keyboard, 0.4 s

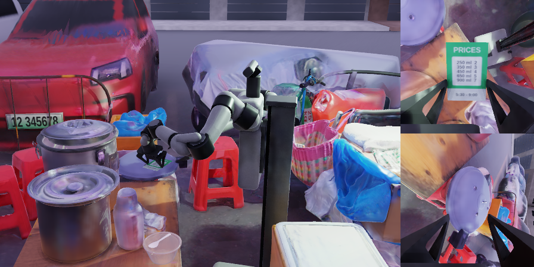R -137 879 2091, -78 60 18, -51 -77 40, 77. L -205 802 1805, 19 93 32, 87 -1 -50, 79. Base. Camera 999, 0 34 94, 100 0 0

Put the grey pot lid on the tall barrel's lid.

L> x7 B 11 -5 -2.2
